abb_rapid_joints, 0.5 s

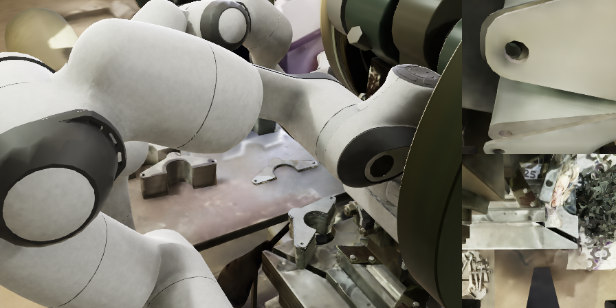R joints 0 -38 1 -158 1 120 46, 334 -226 310, 1 1 -100, -2 -100 -1, 78. L joints 26 55 -24 -84 -28 139 -30, 734 249 68, 20 -58 -79, 95 32 1, 77. Camera -148 -672 906, 36 73 -58, 90 -45 -1
T_ROB_R: MoveAbsJ [-0.3,-38.1,0.7,-158.0,1.1,120.4,45.5], vmax, fine, tool0;
T_ROB_R: g_MoveTo 77.9;
T_ROB_L: MoveAbsJ [25.9,55.3,-23.9,-84.2,-28.1,138.6,-29.5], vmax, fine, tool0;
T_ROB_L: g_MoveTo 77.4;

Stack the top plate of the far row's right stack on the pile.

T_ROB_L: MoveAbsJ [25.9,55.3,-24.0,-84.3,-28.1,138.6,-29.4], vmax, fine, tool0;
T_ROB_L: g_MoveTo 71.7;
